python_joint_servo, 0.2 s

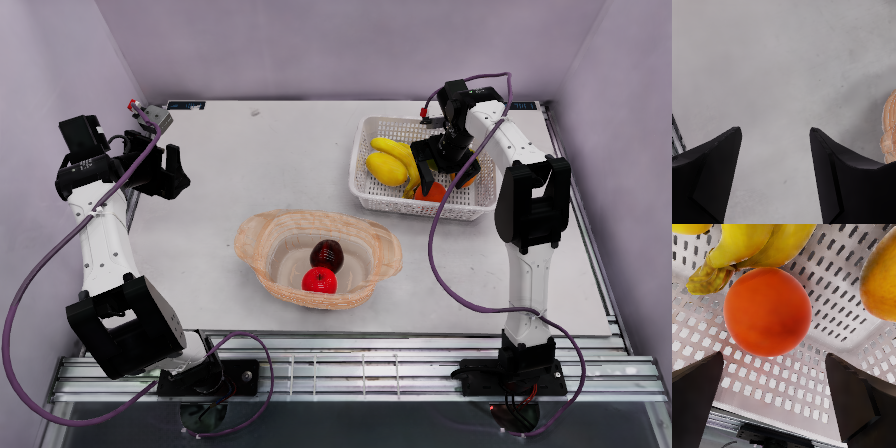R joints 12 126 115 -70 -9 -5, 415 -197 93, 10 16 -98, 30 -94 -13, 83. L joints 26 77 74 -45 38 35, 340 369 240, 74 -34 -59, -41 -91 0, 59. Camera -204 30 933, 52 2 -85, 0 -100 -2
right.servo_j([0.202, 2.207, 1.999, -1.224, -0.153, -0.081])
right.gripper.move(0.083)
left.servo_j([0.449, 1.349, 1.295, -0.790, 0.672, 0.603])
left.gripper.move(0.059)

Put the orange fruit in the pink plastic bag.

right.servo_j([0.219, 2.204, 1.900, -1.081, -0.146, -0.056])
right.gripper.move(0.084)
